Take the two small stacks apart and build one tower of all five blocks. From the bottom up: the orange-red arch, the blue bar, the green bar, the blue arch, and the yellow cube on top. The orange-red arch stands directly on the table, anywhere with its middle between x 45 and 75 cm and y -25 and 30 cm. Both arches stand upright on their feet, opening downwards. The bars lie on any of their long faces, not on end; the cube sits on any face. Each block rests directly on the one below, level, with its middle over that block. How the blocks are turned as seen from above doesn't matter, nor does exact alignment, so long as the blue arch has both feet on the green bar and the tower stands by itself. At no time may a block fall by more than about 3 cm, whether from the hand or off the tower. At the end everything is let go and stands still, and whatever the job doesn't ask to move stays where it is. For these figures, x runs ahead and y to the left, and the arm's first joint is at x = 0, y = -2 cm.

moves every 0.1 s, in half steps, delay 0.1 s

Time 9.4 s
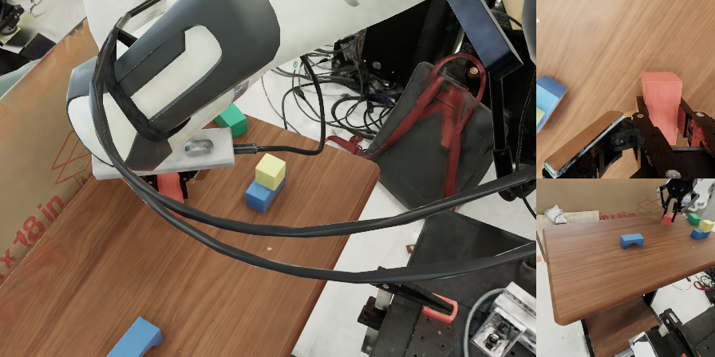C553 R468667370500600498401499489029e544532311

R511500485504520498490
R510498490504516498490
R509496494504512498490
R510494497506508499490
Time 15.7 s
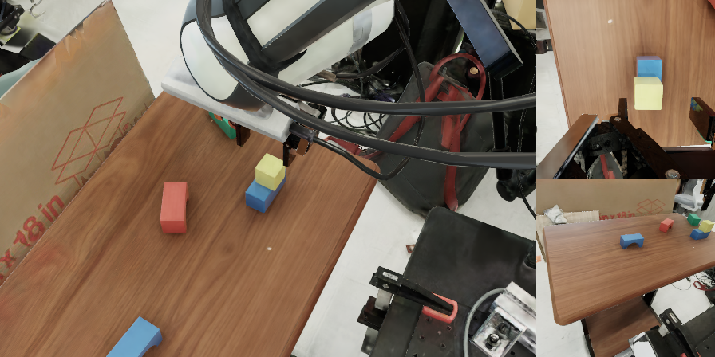C553 R498654378500600499414501551060e559517306

R505490494
R501494496
hold
hold
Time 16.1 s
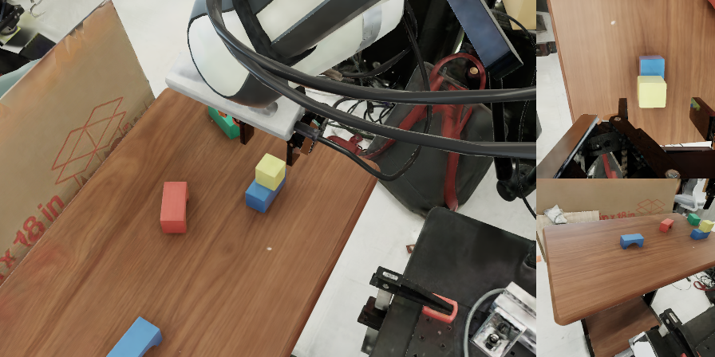C553 R499653377499600499415500552060e560516305

hold
R499504502
R500502503
R501502506
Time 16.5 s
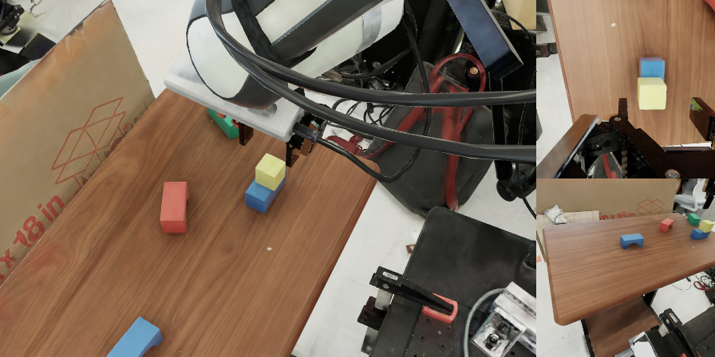C553 R499653377500600499414500552060e560516305

R501504506
R499504504
R500504503
R500504503
R500504503
R500504503
R500502503
R498502503
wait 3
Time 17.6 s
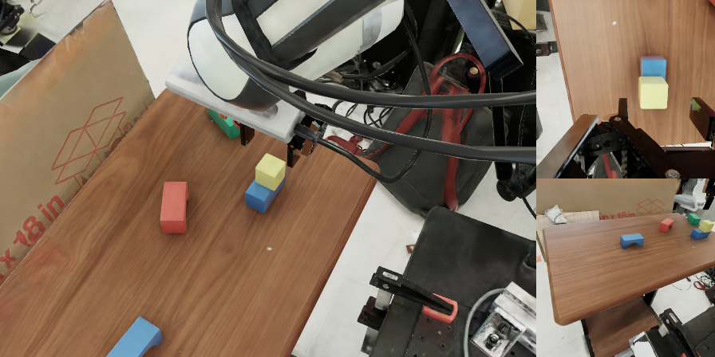C553 R499653377500600500414500551060e559517305

hold
R499522502500498500500
R500546500500496500500
R501562498
R500572497
R498556496
R496536495
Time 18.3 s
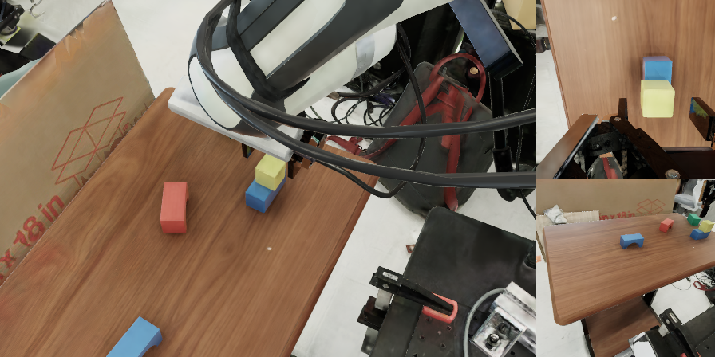C553 R500662377502600502414501550060e555520306

R495514496495498506500
R492502497495500506500
R492496497494500508500
R492496494495500506500
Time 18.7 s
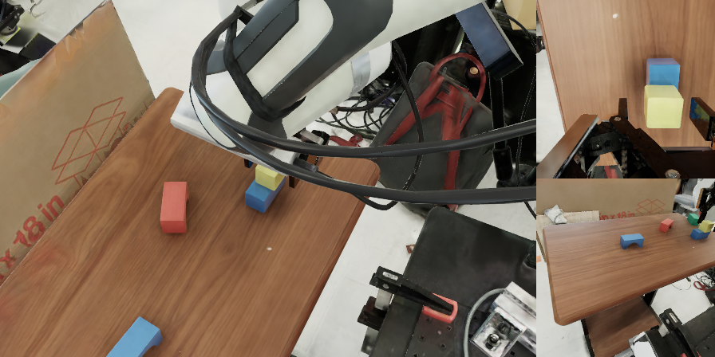C553 R500665378503600502414501550060e554522307

R493498493495498506500
R493498493494498505500
R495498494494498505500
hold
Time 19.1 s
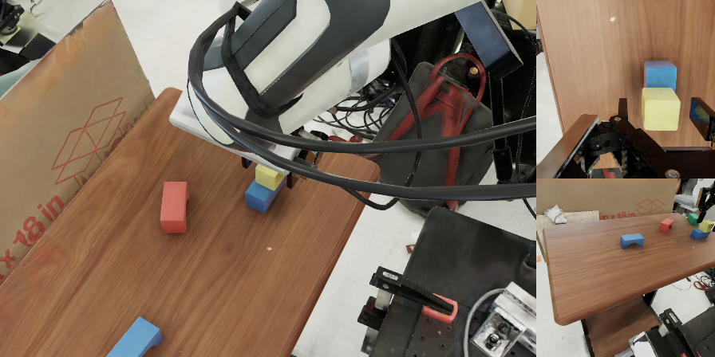C553 R499665377501600500413500550060e554522308

R501498498499500502460
R502498497499500502460
R501498496500500500460
R501498496500500500460
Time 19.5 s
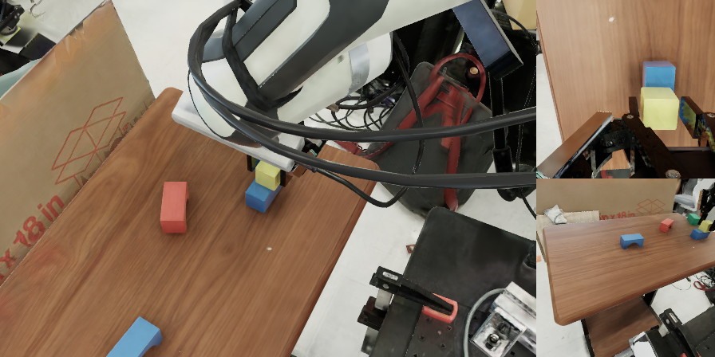C553 R499665377500600500413500550029e554522308

R501476491500498500471
R502454487500498500471
R503446458500490500471
R504444429500482497490
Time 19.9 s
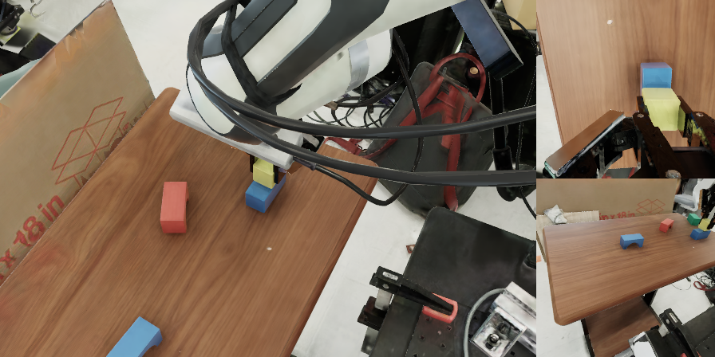C553 R497662377499600499413499549029e556520307

R512452412501478496490
R516480403501474496490
R520502411502474497490
R521518424502476497490
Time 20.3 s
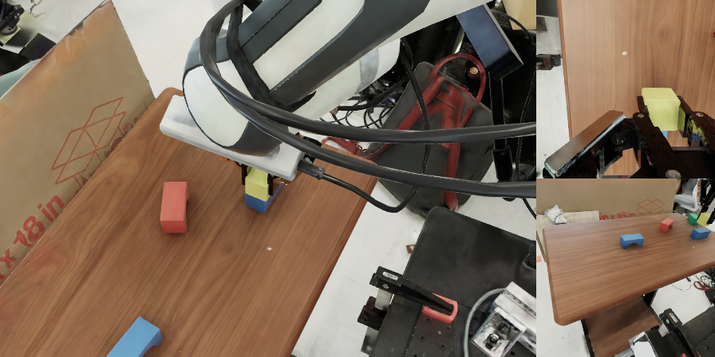C553 R496657364499600497408500539029e560516302

R518522444504478498490
R517524463507482497490
R514522478506484499490
R512522487506486499490
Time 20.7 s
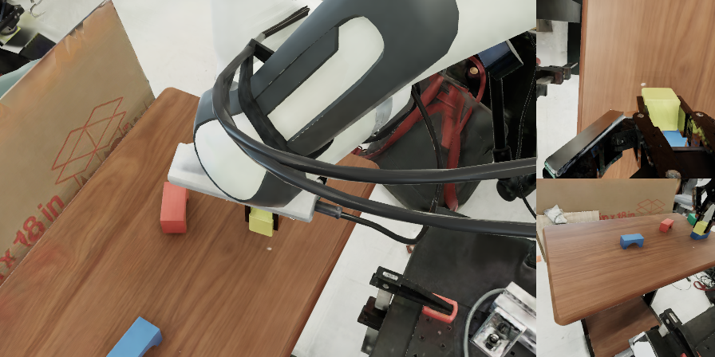C553 R497661356499600497405500531029e560515301

R510520493504488498490
R508520496504490498490
R507524500504494498490
R506528502504496498490
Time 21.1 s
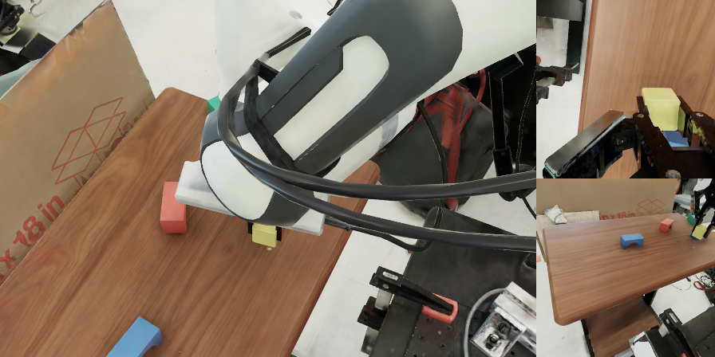C553 R498663355499600497404500527029e560515300

R506532505
R506526505
R505520506
R504514505
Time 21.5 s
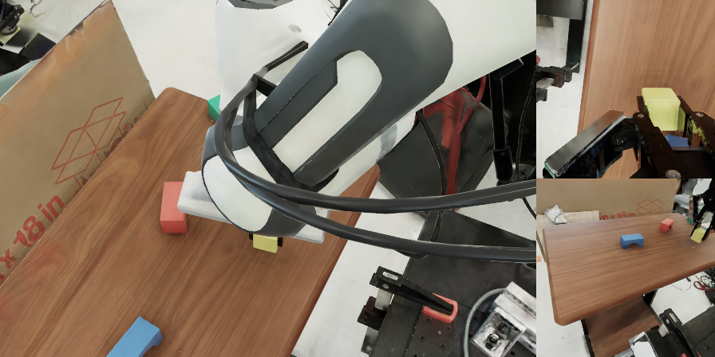C553 R498665354500600498404500526029e559516301

R503510507
R503510507
R503510507
R504510505
R503508502
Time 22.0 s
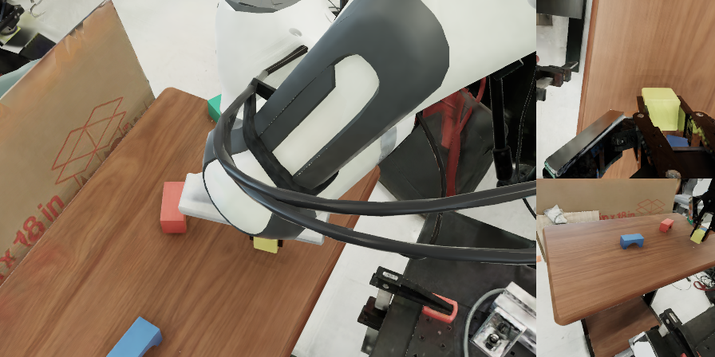C553 R498666355500600498404500526029e558516301

R503504502
hold
hold
hold
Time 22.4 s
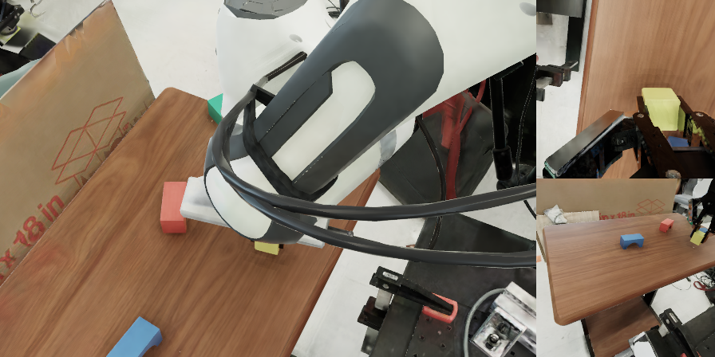C553 R499667355500600499403500526029e557517301

hold
hold
hold
hold
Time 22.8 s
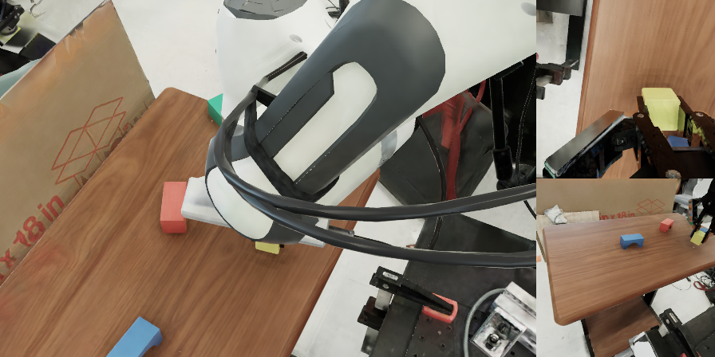C553 R499667355500600499403500525029e557517302

R498510499
R498524499
R498528499
R501532498
R501528498
R498520499
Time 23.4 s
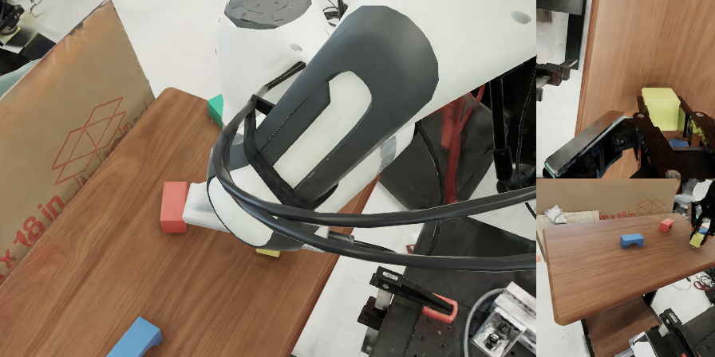C553 R499670355500600500403500525029e556518302

R496514499
R496510499
R496508499
R496508499
R496508499
R496508499
R496508499
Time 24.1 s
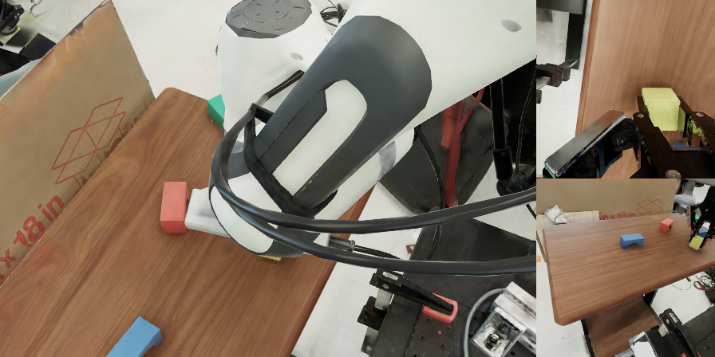C553 R499671355501600500403501525029e555519303

R494506501
R494504501
R496502502
R497500500500500500531
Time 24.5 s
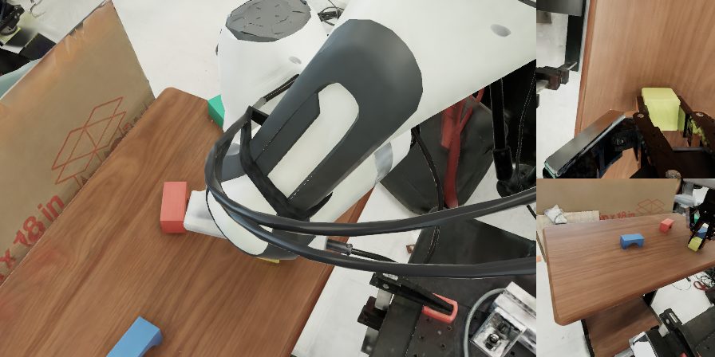C553 R499672355500600499403500526029e554519303

R500500500500500500531
R501500498500500500531
R501500498500500500523
R501478498500500500511
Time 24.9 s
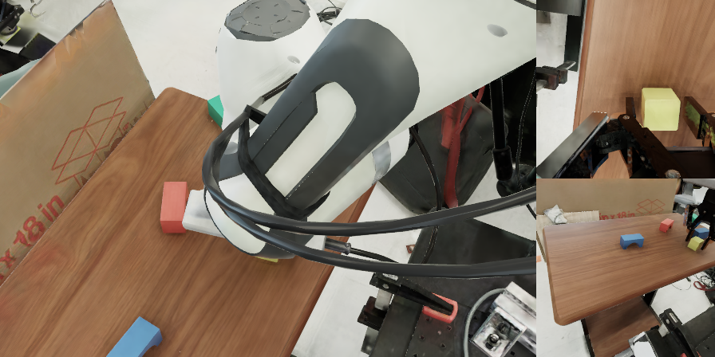C553 R499672355500600499403500526060e554519303

R501456498
R500430527500506500500
R501408553500512500500
R504416572500522497500
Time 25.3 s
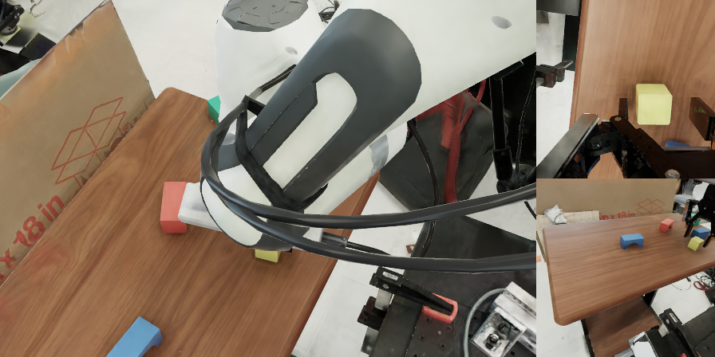C553 R497668358499600499404499527060e556518303

R508434575500526497500
R511460567501528496500
R510478554501526496500
R507490542501524496500
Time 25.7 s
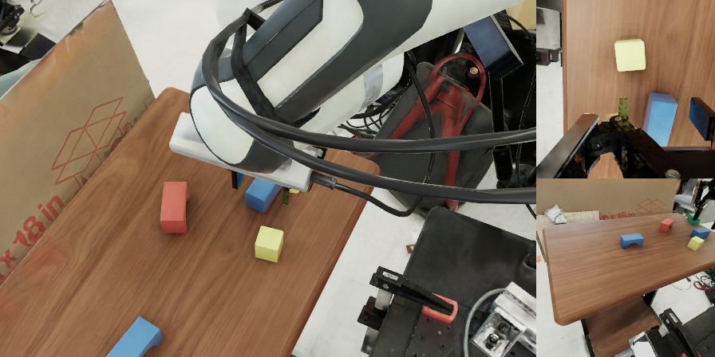C553 R497659369498600499407498538060e558517304

R505498534501520496500
R503504530499518494500
R504504525499516494500
R504504522499516494500
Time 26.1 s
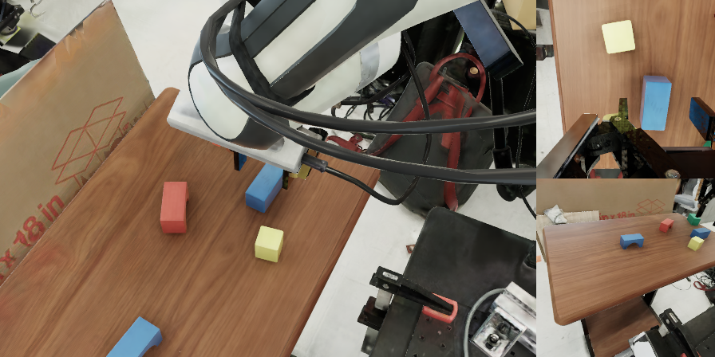C553 R497659373498600500410499544060e558518306

R502504521501512496500
R503506520500510497500
R504506518500508497500
R505504514500508497500
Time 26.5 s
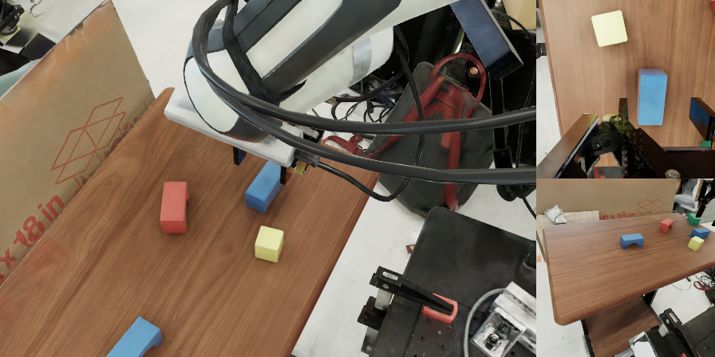C553 R497660376498600500412499547060e556519307

R506502509500506497500
R504498505
R503496502
R503496502
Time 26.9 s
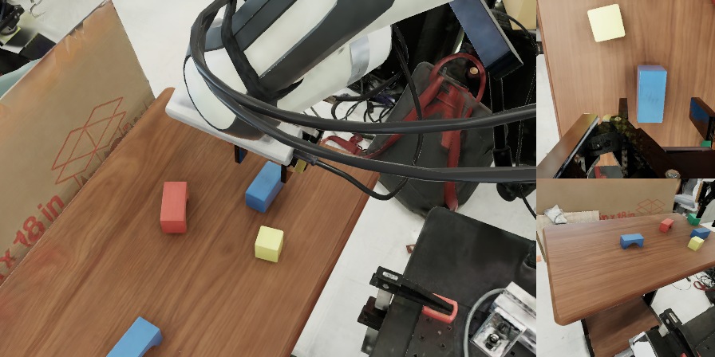C553 R497661377499600500412499547060e556520307

R503496502
R504496501
R504498501
hold
hold
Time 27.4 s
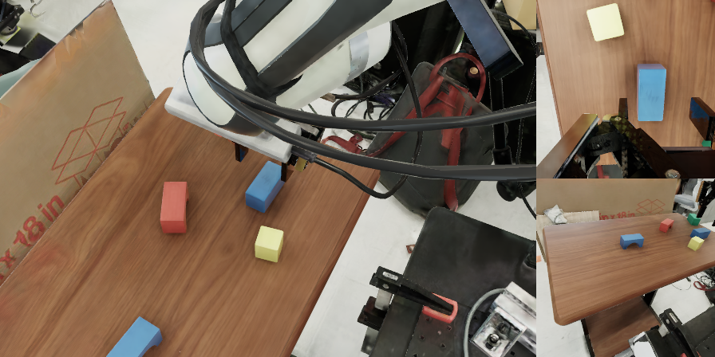C553 R497661377499600499413500549060e556520307

hold
hold
hold
hold
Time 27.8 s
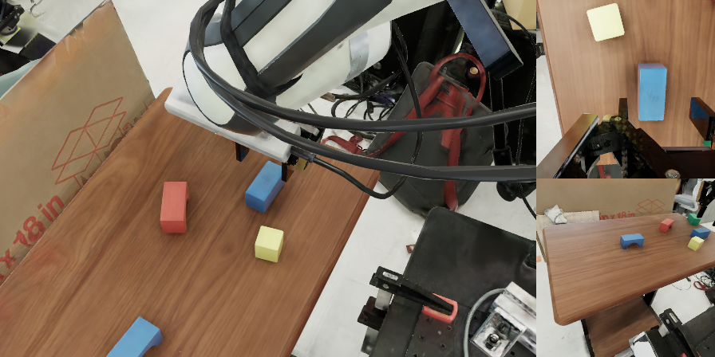C553 R497661377499600499413500549060e556520307

hold
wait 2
R503524500
R503546500
R503562500
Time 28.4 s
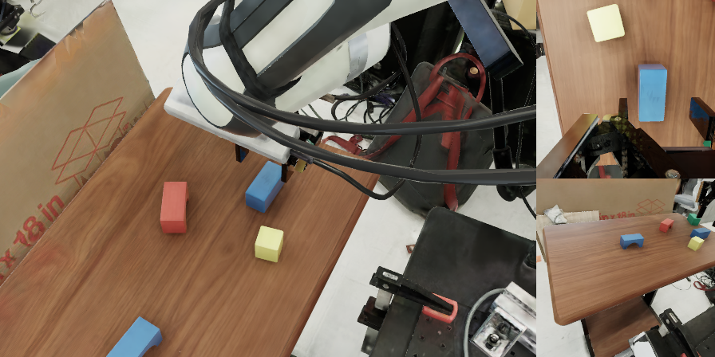C553 R498662376500600499413501549060e555521307

R499570502
R492556501
R487538501
R486518502498498506500
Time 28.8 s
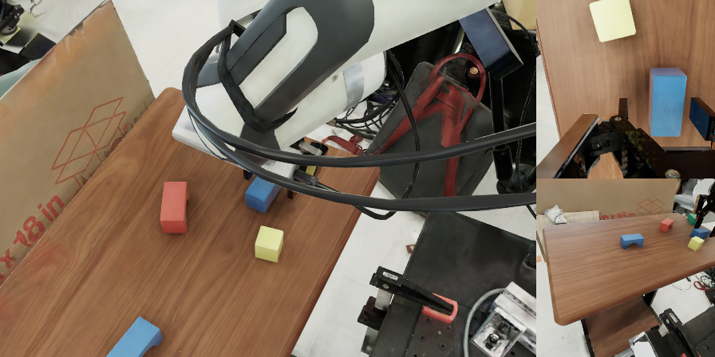C553 R500671376503600500413502549060e551524309

R485506504498498506500
R485500504498498506500
R487500501498500506500
R490502500498500506500
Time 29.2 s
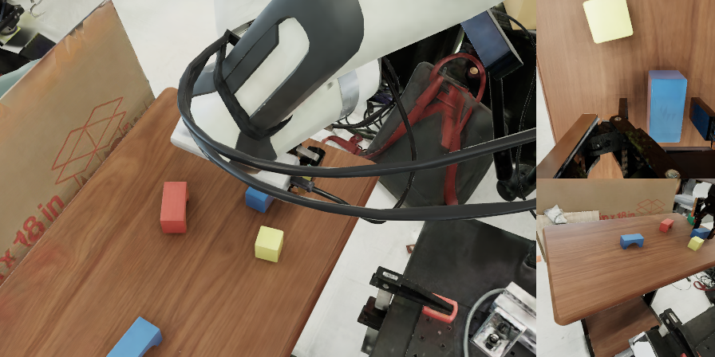C553 R499671377503600500413502549060e550525310

R491502499498500506500
R493502500498498506500
R494502501
R496502502500498503460
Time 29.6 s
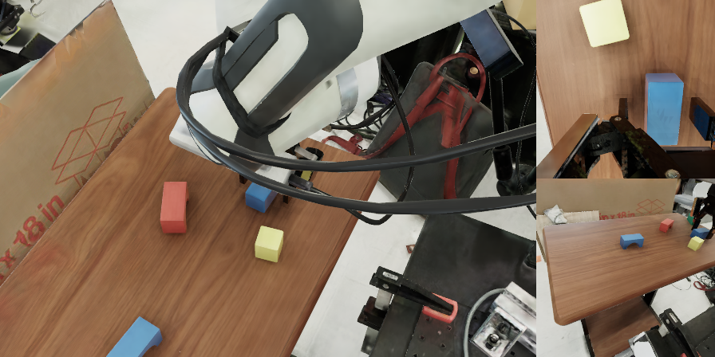C553 R498672376501600499413501549060e550525310

R497500500500498503460
R498500499500500500460
R500500497500500500460
R500480497500496500471
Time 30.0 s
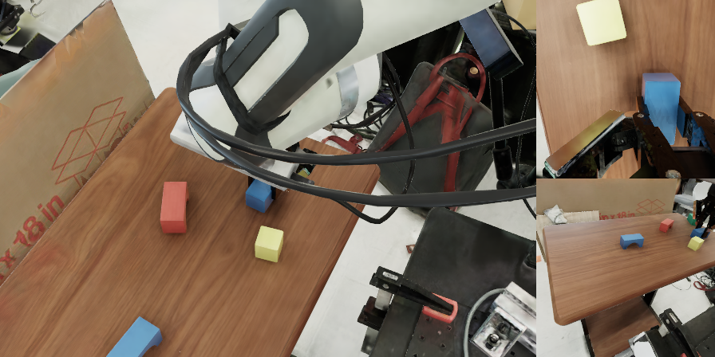C553 R497672377500600499413500549028e551525311

R498462499500492500472
R474434491500480500472
R453410483498470499490
R433412474500462497490
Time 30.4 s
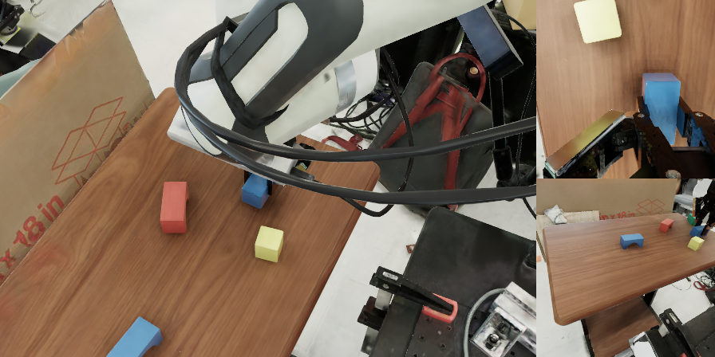C553 R494668377498600499409499542028e551524310

R422426468501460496490
R425446468501460496490
R433470474502462494490
R444486482502464494490
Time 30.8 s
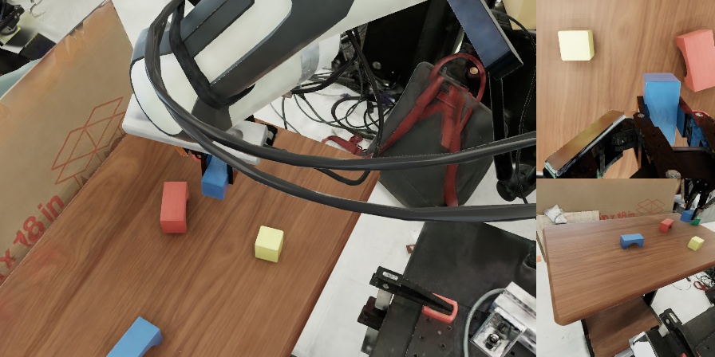C553 R480658372497600498403497524028e552523307

R455496490503468492490
R465502497503474492490
R473506500503476492490
R479506502503478492490
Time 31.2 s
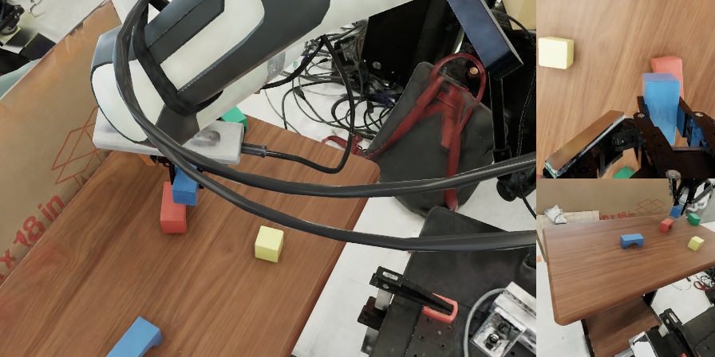C553 R473658369497600498401497511028e550524307

R483504503503480492490
R486504502503482492490
R490502503503486492490
R492504504503490492490
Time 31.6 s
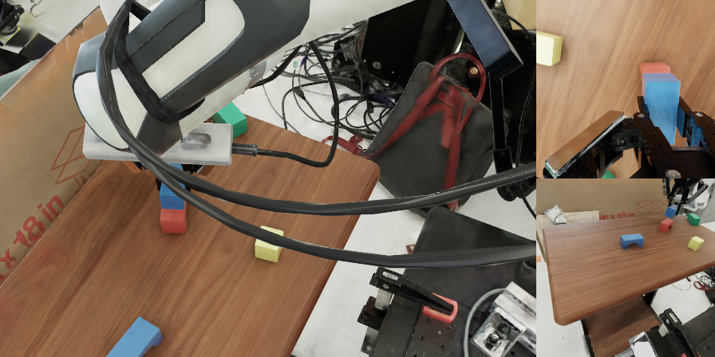C553 R469659368497600498400497502028e548526308

R495506504503494492490
R496506505503496492490
R501504506505496494490
R505502506505496494490
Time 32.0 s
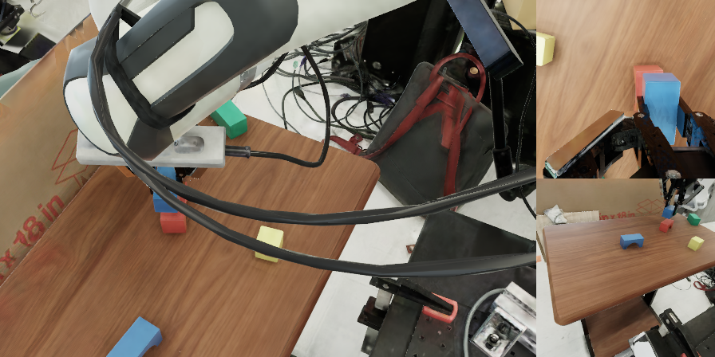C553 R468660368497600497400497501028e547527308

R507500507505496494490
R507498507505496494490
R507498507505498494490
R506498505503498492490
